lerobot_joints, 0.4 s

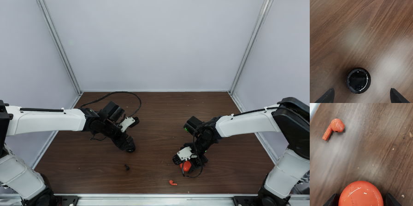R joints 45 97 49 -33 -27 -69, 159 -138 14, -21 42 -89, 90 44 0, 61. L joints -43 90 54 -26 10 4, 246 128 73, 22 -44 -87, -78 -62 12, 74. Camera -173 -3 655, 77 1 -64, 0 -100 -1
{"right_j1.pos": 45.1, "right_j2.pos": 96.9, "right_j3.pos": 48.8, "right_j4.pos": -32.7, "right_j5.pos": -26.6, "right_j6.pos": -69.0, "right_grip.pos": 65, "left_j1.pos": -43.5, "left_j2.pos": 89.9, "left_j3.pos": 53.6, "left_j4.pos": -25.8, "left_j5.pos": 9.8, "left_j6.pos": 4.1, "left_grip.pos": 78}

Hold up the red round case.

{"right_j1.pos": 45.0, "right_j2.pos": 96.7, "right_j3.pos": 48.9, "right_j4.pos": -33.1, "right_j5.pos": -26.5, "right_j6.pos": -69.1, "right_grip.pos": 40, "left_j1.pos": -40.6, "left_j2.pos": 100.4, "left_j3.pos": 72.9, "left_j4.pos": -45.2, "left_j5.pos": 21.1, "left_j6.pos": -19.0, "left_grip.pos": 78}
